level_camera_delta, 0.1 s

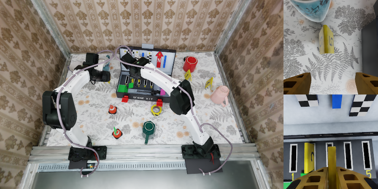R -20 770 595, 7 83 55, 99 1 -15, 7. L -244 775 580, 9 86 51, 99 -5 -10, 50. Camera 901, -1 86 51, 100 1 0

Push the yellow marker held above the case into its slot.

R495508505498496501493 L490511507502500505499
